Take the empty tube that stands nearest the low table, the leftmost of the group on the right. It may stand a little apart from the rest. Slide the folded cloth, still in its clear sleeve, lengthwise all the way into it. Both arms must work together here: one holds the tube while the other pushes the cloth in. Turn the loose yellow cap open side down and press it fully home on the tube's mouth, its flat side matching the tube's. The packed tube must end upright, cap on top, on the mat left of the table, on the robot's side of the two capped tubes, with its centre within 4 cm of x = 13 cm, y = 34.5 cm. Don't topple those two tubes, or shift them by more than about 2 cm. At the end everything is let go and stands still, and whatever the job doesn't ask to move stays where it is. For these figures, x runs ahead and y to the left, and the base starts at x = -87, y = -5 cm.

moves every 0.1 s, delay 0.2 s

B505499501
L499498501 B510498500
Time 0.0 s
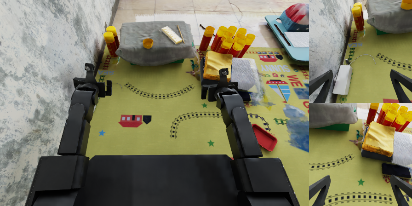C560 R569631347506554584599486502099e578606230 L433625349489550586599517503099e430605230

L499497501 B514498500
L499498501 B518497500
L499498501 B520497499
B520496499
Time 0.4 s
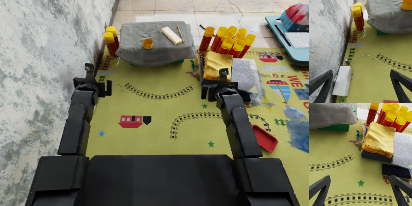C560 R569631348506554584599486502099e578606231 L433625350489550586599517503099e430605231

B520496499
B520496500
B520496500
B520497500
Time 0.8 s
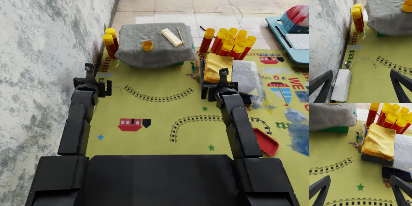C561 R571631349506554584599486502099e579606232 L435626351490550586599517502099e431605233

B520497499
B520497499
B520496499
B520496499
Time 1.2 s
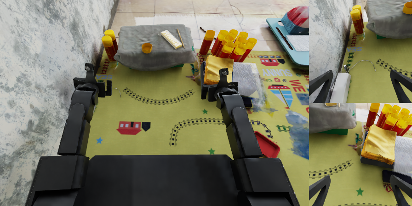C561 R571633349507554584599486501099e579607231 L436627352490550586599517501099e431607233

B520496499
B520496499
B520496499
B520496499
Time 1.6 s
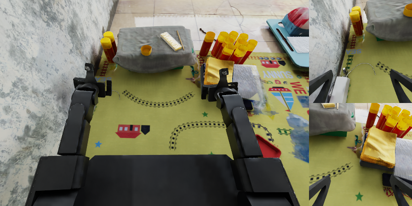C560 R568633350506554584599486502099e576607233 L432627353490550586599517502099e428607234

B520497499
B520497499
B520497499
B520496499
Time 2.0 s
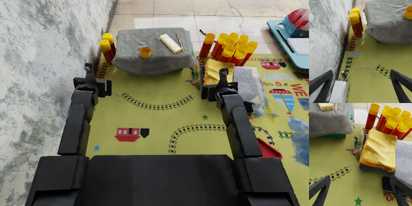C560 R568633350506554584599486502099e577608232 L432627352489550586599517502099e428607233

B520496499
B520496499
B520496499
B520496499
